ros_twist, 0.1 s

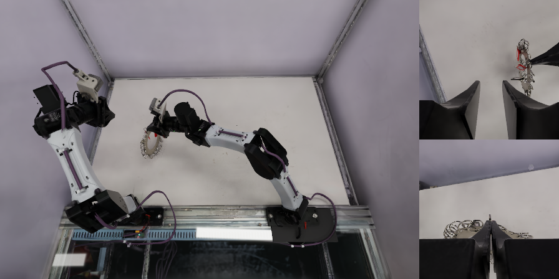R 305 258 193, 17 98 -13, 98 -17 -3, 2. L 294 371 310, 77 -31 -55, -38 -92 -2, 30. Camera -178 8 951, 49 1 -87, 0 -100 -1

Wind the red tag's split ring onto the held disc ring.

right_twist: {linear: {x: 0.000, y: 0.000, z: 0.000}, angular: {x: -0.03, y: 0.00, z: 0.00}}
right_gripper: {position: 0.000}
left_twist: {linear: {x: 0.001, y: 0.016, z: -0.007}, angular: {x: -0.08, y: 0.02, z: 0.11}}
left_gripper: {position: 0.029}
